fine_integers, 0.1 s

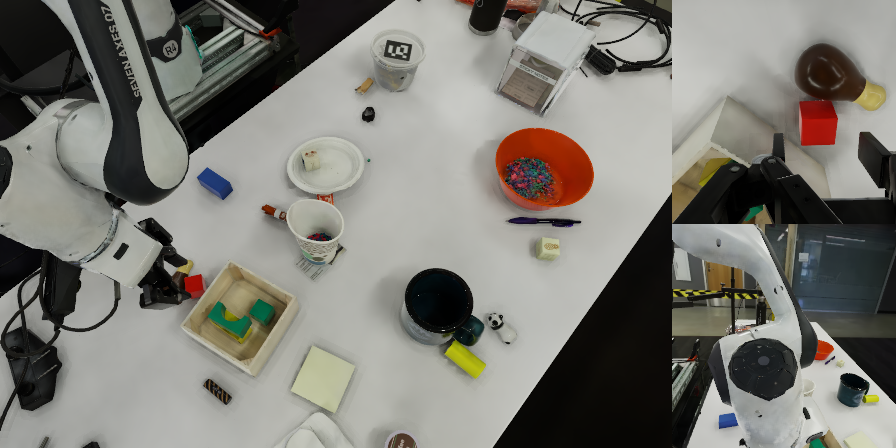R 409 -281 63, 14 21 -97, -84 55 0, 56. Camera 783 -306 764, -32 34 -88, 73 68 -1
40910,-28085,6311,-13845,25539,1777,5610

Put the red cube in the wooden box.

40730,-27898,6252,-13828,25544,1844,5517
